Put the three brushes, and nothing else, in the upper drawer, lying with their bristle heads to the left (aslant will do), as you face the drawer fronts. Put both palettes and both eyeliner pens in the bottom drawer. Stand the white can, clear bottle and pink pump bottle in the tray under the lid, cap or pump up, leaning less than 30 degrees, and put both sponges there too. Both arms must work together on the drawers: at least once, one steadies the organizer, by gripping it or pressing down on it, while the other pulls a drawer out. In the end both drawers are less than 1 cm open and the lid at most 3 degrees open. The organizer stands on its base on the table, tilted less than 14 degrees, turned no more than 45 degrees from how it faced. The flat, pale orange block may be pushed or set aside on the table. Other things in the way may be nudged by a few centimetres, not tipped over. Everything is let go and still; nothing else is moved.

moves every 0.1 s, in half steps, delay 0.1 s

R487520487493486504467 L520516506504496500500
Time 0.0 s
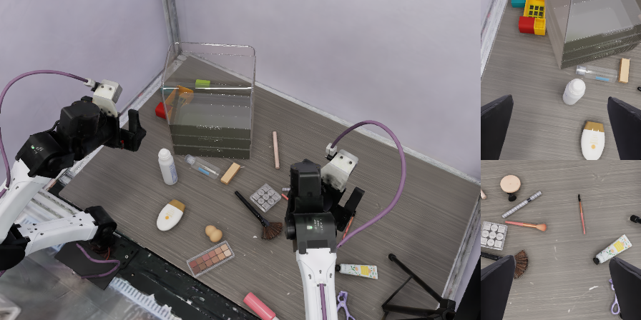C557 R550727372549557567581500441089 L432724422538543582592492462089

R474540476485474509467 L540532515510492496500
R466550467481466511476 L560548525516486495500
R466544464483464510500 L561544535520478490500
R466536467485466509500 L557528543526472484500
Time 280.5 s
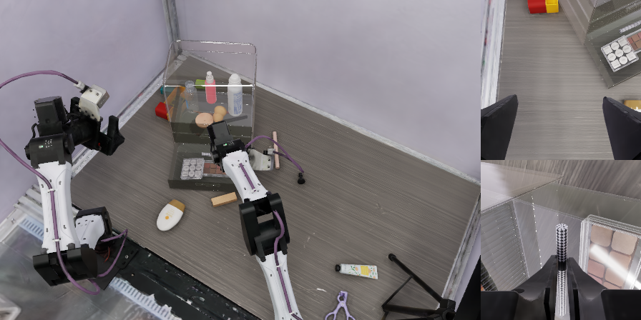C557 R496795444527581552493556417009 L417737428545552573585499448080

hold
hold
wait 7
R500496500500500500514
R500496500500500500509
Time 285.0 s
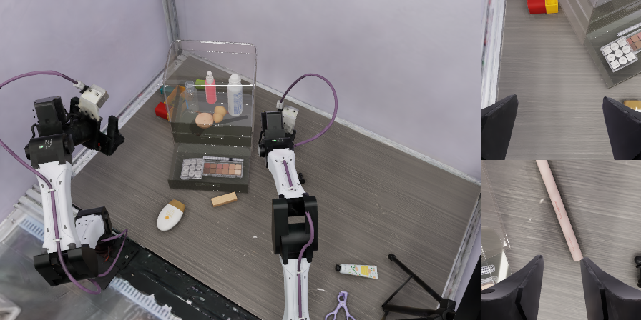C557 R528787445515574566595506471036 L417737427545552573586499448080

R495498526515458493500
R495496522511466495500
R495502519511468498500
R494504518511468498500
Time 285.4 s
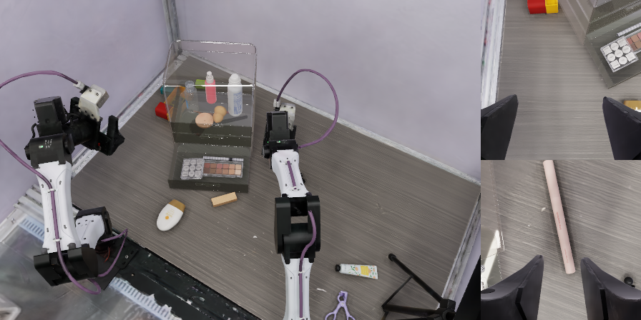C557 R529787447509571569599502485036 L417737427545552573586499448080

R494510520511468498500
R495516519510468496500
R493514516508474498500
R488516512507478500500
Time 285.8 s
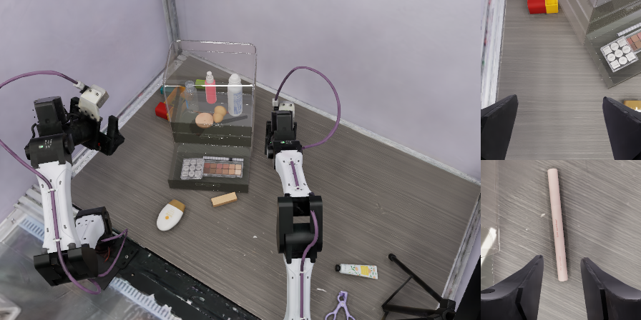C557 R530786449504569572600499496036 L417737427545552573586499448080

R488518507504484502500
R487520506503488505500
R489518505503490505500
R489518505503492505500
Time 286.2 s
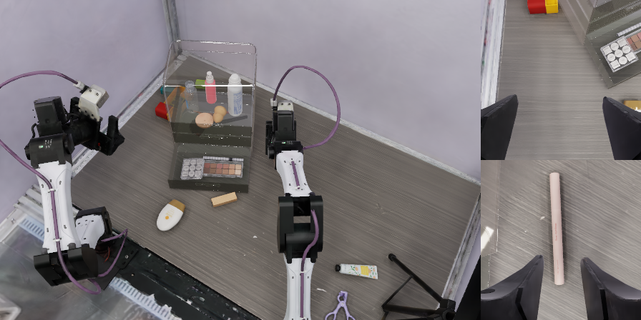C557 R530786450502568573600498499036 L417737427545552573586499448080

R490516504503492505500
R495510503502496503500
R497502502
R499496503
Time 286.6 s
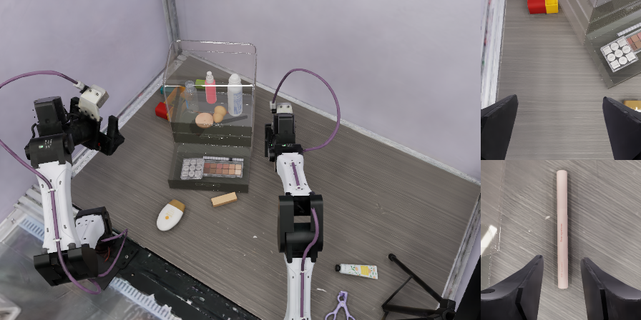C557 R529789450498568574600500502036 L417737427545552573586499448080

hold
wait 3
R500514504
R500530512
R500542516
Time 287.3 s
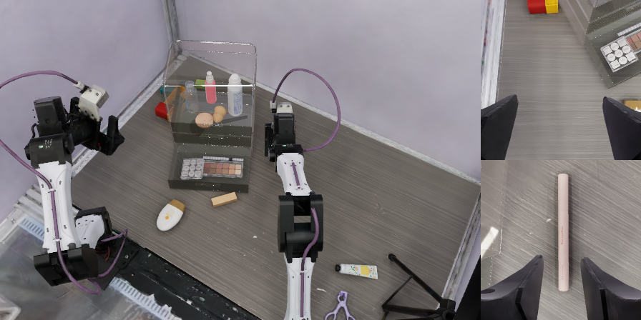C557 R529789451498567574600500502036 L417737427545552573586499448080

R501548521
R501536521
R500514523
R501496528507500500500
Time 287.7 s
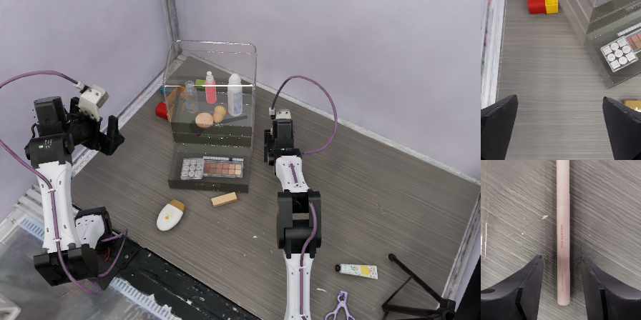C557 R529800451498571571600500502036 L417737427545552573586499448080

R500488531510500501500
R501484532510500501500
R501486528507500500500
R501490525507500500500
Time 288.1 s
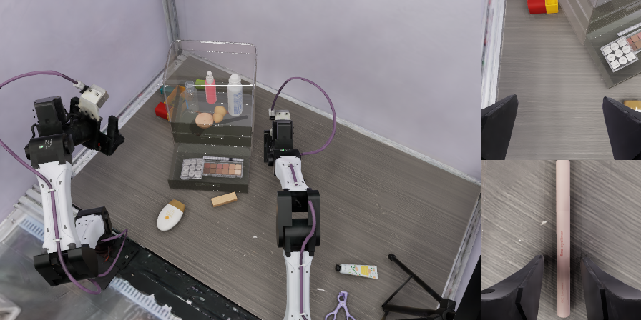C557 R529801453498569572600500502036 L417737427545552573586499448080

R501494521
R502496518
R500496516
R501496513
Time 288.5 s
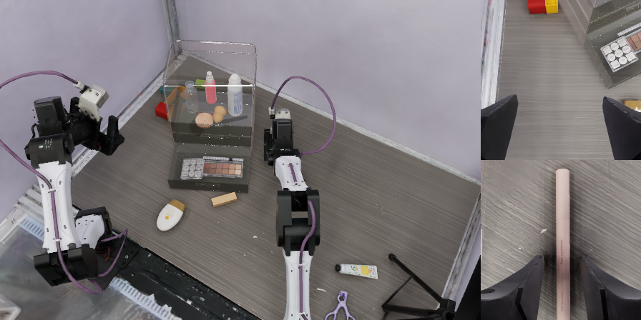C557 R529801454498568573600500502036 L417737427545552573586499448080

R500496512
R501496509
R501498509
R501498509
R501498509
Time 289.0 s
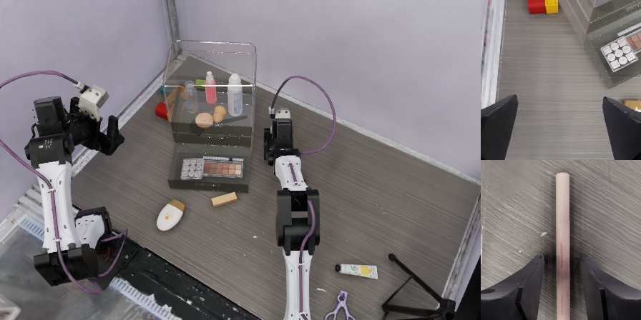C557 R529801455498567574600500502036 L417737427545552573586499448080

R500498504
hold
hold
hold
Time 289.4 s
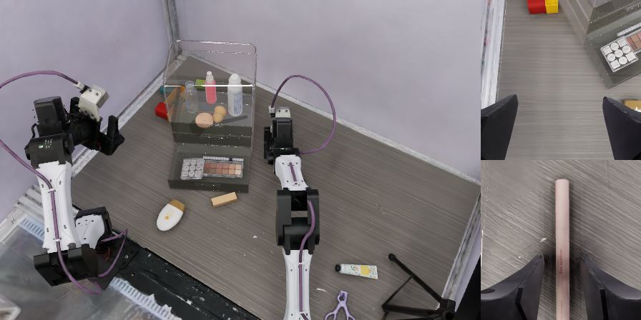C557 R529801456498567574600500502036 L417737427545552573586499448080

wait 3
R501498497498500501464
R499498498500500500464
R499498498500500500478
R499498498500500500490
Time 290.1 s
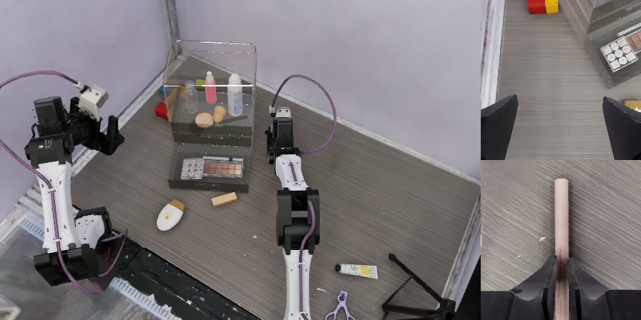C557 R529801456498567574600500502011 L417737427545552573586499448080

R499498498500500500490
R497498499500500500490
R498486497
R499472491
R499454487
R498438482
R499430479
R500424481
R499428491
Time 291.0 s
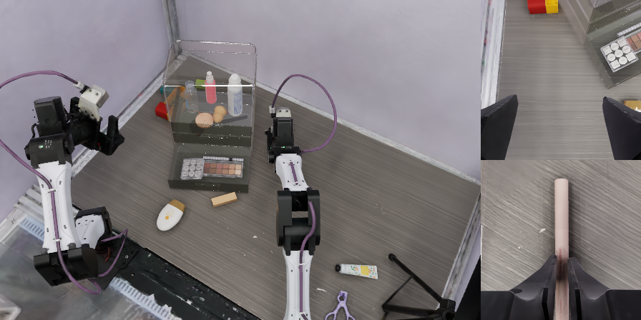C557 R529799453498571571600500502011 L417737427545552573586499448080

R499432498509500499490
R498438501510500501490
R499442503510500501490
R499442505512500500490
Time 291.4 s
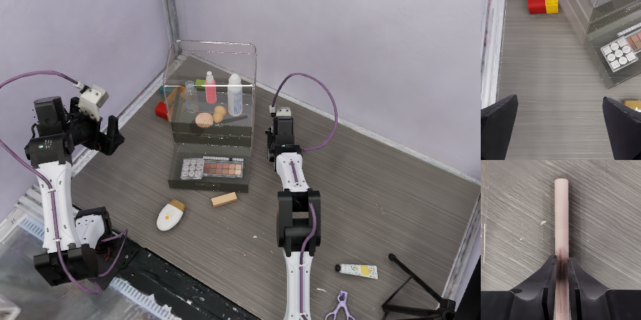C557 R529798452498571570600500502011 L417737427545552573586499448080

R500440507512500500490
R500444507512500500490
R499458505509500499490
R499482503
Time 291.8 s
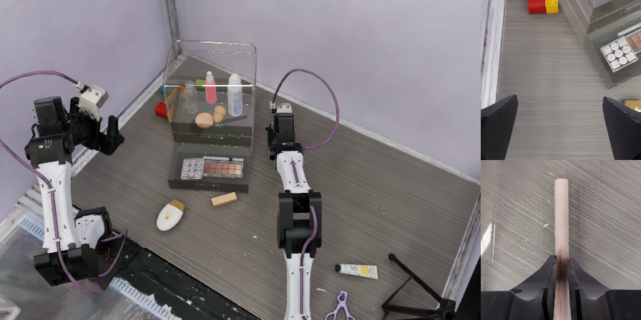C557 R529790453498568574600500502011 L417737427545552573586499448080

R498506501
R499520498
R500520500
R500520500
R500520500
R499520498
R500518500
R500518500
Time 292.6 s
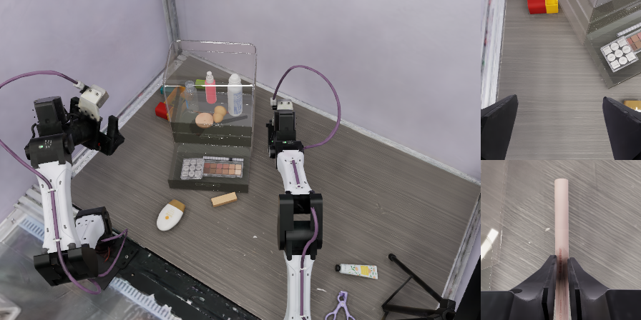C557 R529789453498567574600500502011 L417737427545552573586499448080

R500516500
R500516500
R501510483501488497490
R504502465505474492490
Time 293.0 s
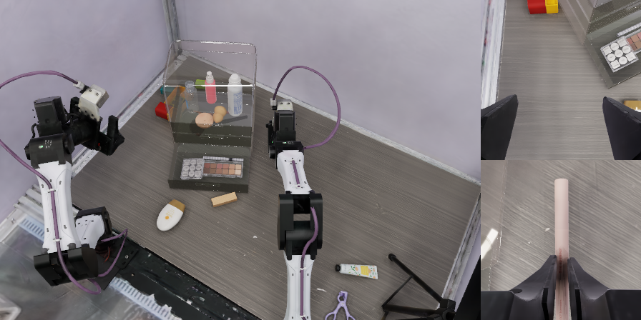C557 R529790453498567574600500503011 L417737427545552573586499448080

R505490447510460489490
R511444449520454487490
R512394462535448488490
R509390464538446489490
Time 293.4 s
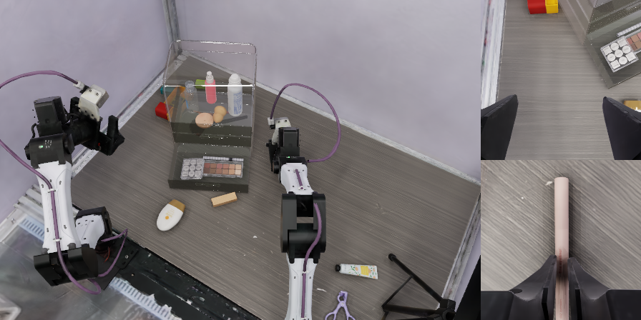C557 R531798441488570570598497521011 L417737427545552573586499448080

R500398465538442489490
R496412463534442491490
R489422460531440490490
R487424459533440492490
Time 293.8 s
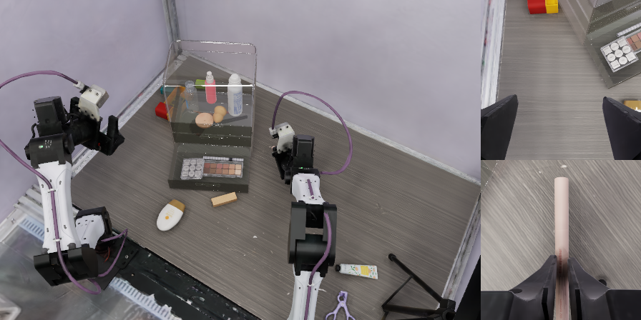C557 R532792434472563572590490543011 L417737427545552573586499448080

R478424460533440492490
R471424459531440493490
R456424466530438491490
R444430469528438492490
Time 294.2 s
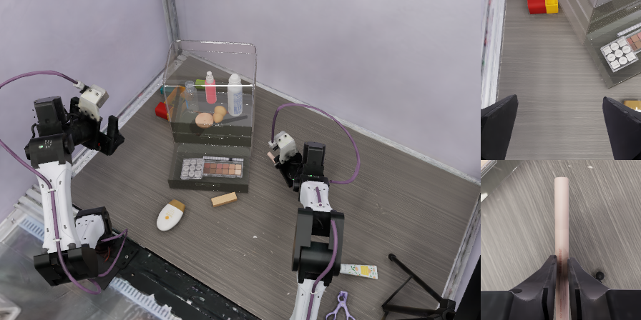C557 R531788429456557569575481563011 L417737427545552573586499448080

R424440479522442489490
R407448486517448490490
R410450494513456490490
R397444511513462490490
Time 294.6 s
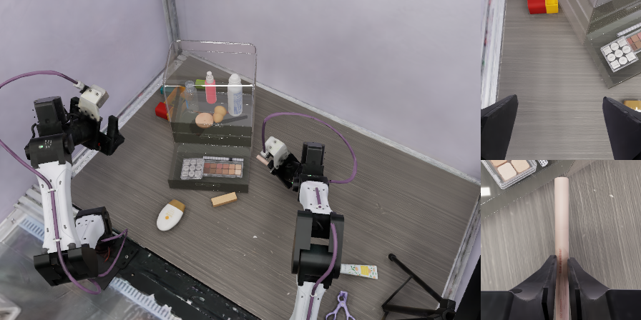C557 R522785427444555562558473577011 L417737427545552573586499448080

R399450519510468489490
R402464524507474489490
R431486514500484493490
R437500515496488490490
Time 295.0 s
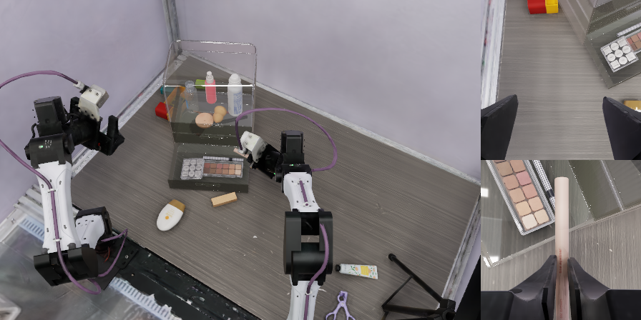C557 R507778431437553557544464582011 L417737427545552573586499448080

R437502520495492489490
R425490534498492485490
R437488524500494488490
R434490519497494488490
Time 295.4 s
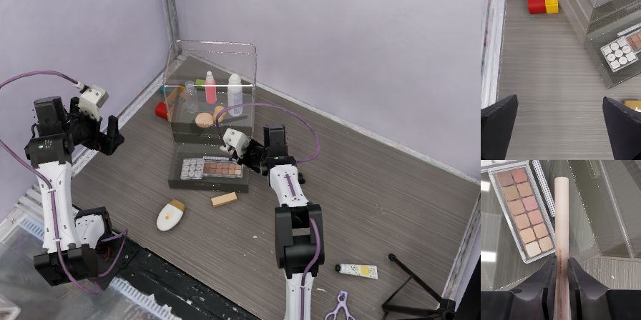C557 R496779435437556554538462584011 L417737427545552573586499448080

R439494519497494488490
R446492523497496488490
R449504520498494489490
R452516510496496490490
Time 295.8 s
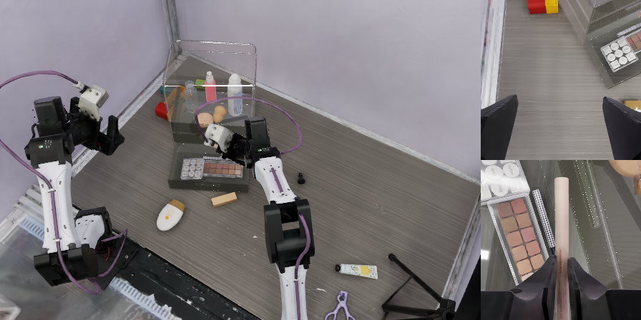C557 R488779439438559552534460585011 L417737427545552573586499448080

R469530507498498492490
R483540503499500494490
R492542502
R497538502
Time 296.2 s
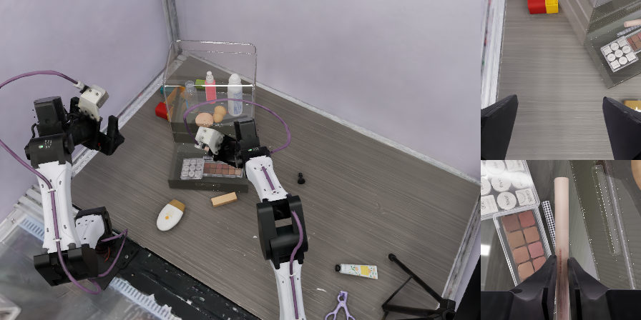C557 R485785440440561551532460586011 L417737427545552573586499448080

R496540500
R495534499
R495528499
R496522500
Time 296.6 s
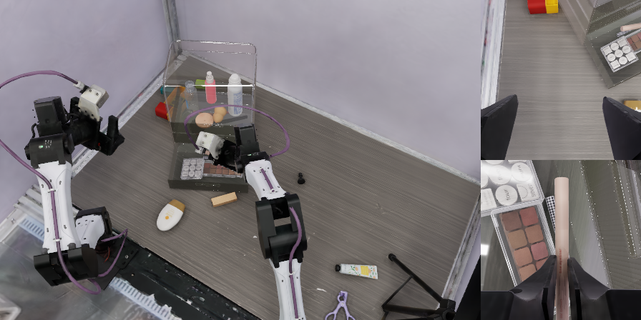C557 R485790440440561551532460586011 L417737427545552573586499448080

R495520499
R495518499
R495520496
R495522496
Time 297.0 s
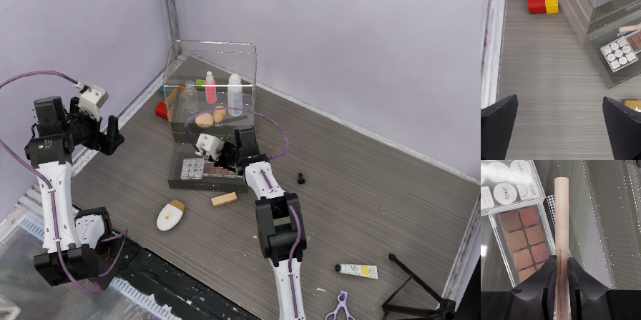C557 R485792441440561552532459585011 L417737427545552573586499448080

R495522496
R495518496
R495512496
R497508495
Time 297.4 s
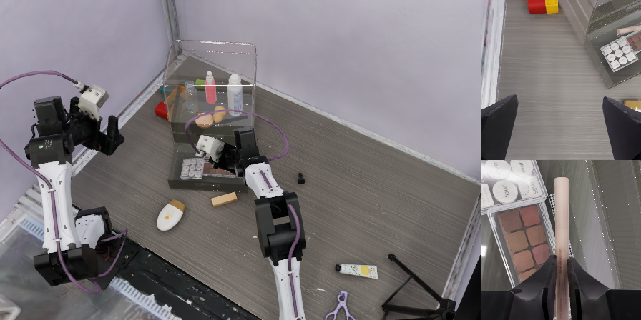C557 R485794441440561552532459585011 L417737427545552573586499448080

R497506495
R496506493
R496506493
R497506495
R495502496
R496502498
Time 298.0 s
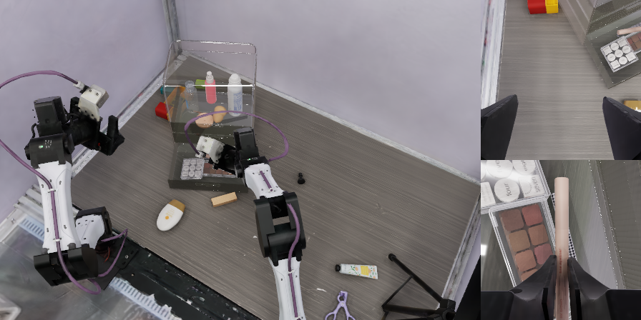C557 R484795440440561552532459585011 L417737427545552573586499448080

hold
hold
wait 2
R502500499497500499514
R502500499497500499513
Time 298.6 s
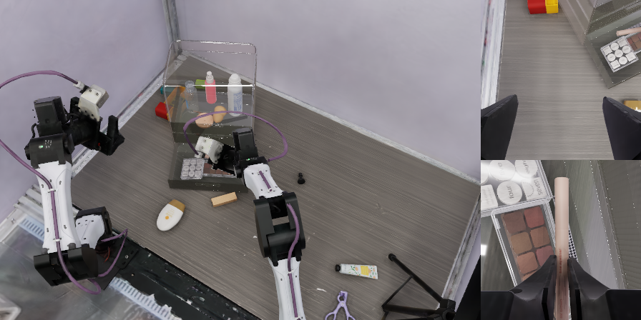C557 R484795440440561552532459585012 L417737427545552573586499448080

R502500499497500499511
R501504497
R501504497
R502504496
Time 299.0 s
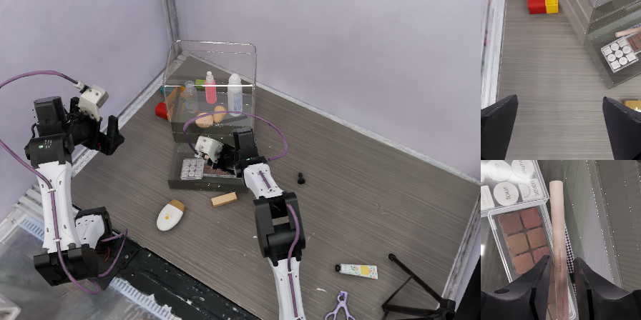C557 R484794440440561552531458585023 L417737427545552573586499448080

R501504497
hold
R502484499
R502464499
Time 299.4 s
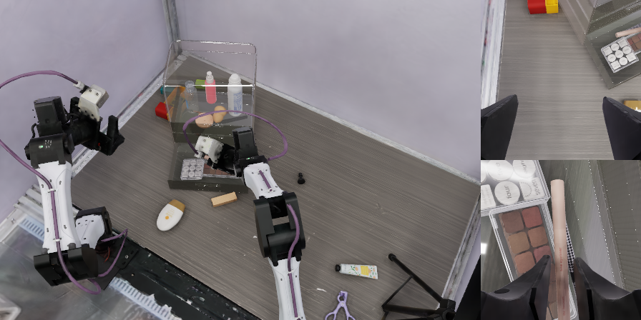C557 R484794440440562551531459586023 L417737427545552573586499448080

R502442496
R502418499502502503500
R502394492504510510540
R504370484503518517540
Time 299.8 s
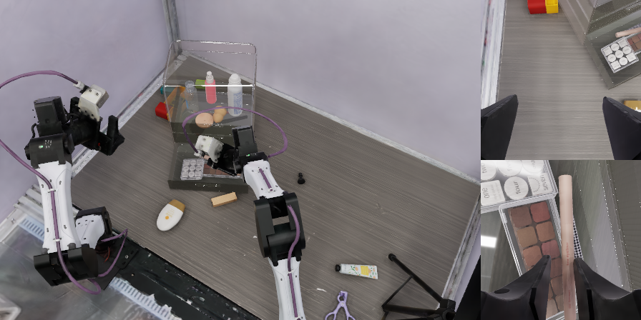C557 R485794438441566547531465588034 L417737427545552573586499448080

R508350471501530525540
R508360479506526522528
R509364469504532526523
R509386464502538527511
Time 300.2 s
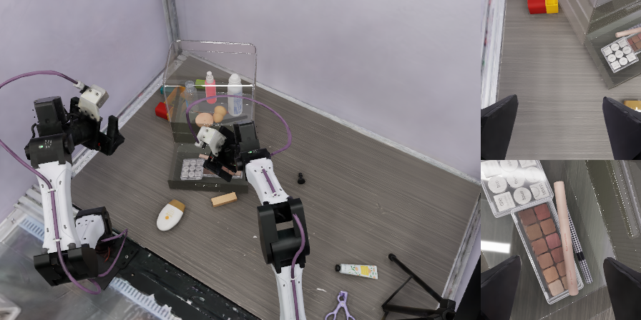C557 R485779434441563551543470585088 L417737427545552573586499448080

R509402453498544532500
R503404456504548533500
R494400464510550536500
R488408470517554536500
